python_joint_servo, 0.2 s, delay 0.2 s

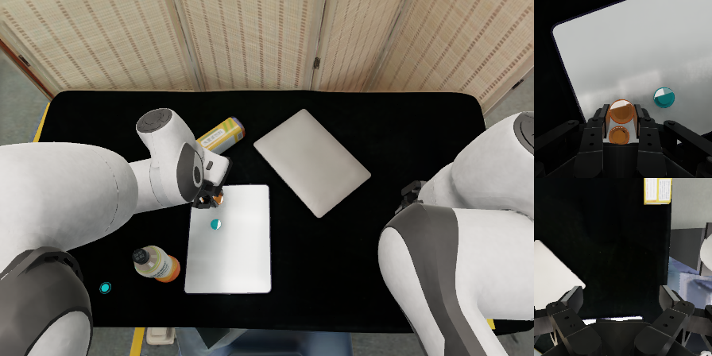R joints 0 -41 0 -155 1 113 45, 325 -247 297, -1 1 -100, -100 1 1, 85. L joints -10 17 0 -135 -21 148 71, 486 144 55, -8 -19 -98, -95 30 2, 26. Camera 183 -19 852, 41 3 -91, 3 -100 -2
right.servo_j([-0.006, -0.722, 0.004, -2.697, 0.019, 1.967, 0.786])
right.gripper.move(0.085)
left.servo_j([-0.171, 0.298, -0.003, -2.356, -0.370, 2.579, 1.240])
left.gripper.move(0.026)

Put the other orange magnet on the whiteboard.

left.servo_j([-0.216, 0.352, -0.008, -2.324, -0.354, 2.634, 1.164])
left.gripper.move(0.000)
